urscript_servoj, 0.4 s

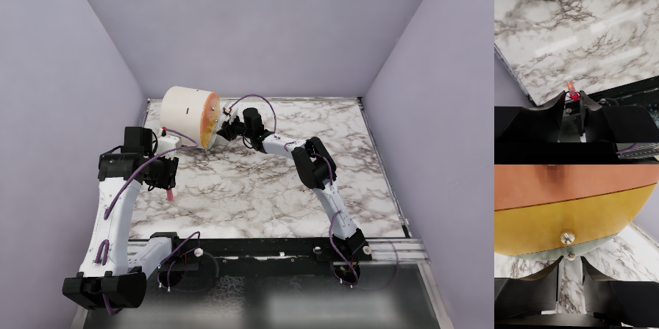R joints 36 141 104 25 -25 -6, 500 147 92, 46 86 -21, 88 -47 0, 33. L joints 0 60 67 -72 9 17, 196 295 204, 43 -14 -89, -30 -95 0, 30. Camera -113 44 852, 49 -1 -87, -1 -100 0
servoj([0.6346, 2.4671, 1.8116, 0.4341, -0.4360, -0.1065]) # right
rq_move(160) # right
servoj([0.0020, 1.0461, 1.1698, -1.2529, 0.1647, 0.2970]) # left
rq_move(170) # left

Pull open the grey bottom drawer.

servoj([0.6419, 2.5070, 1.8435, 0.4266, -0.4135, -0.0925]) # right
rq_move(212) # left
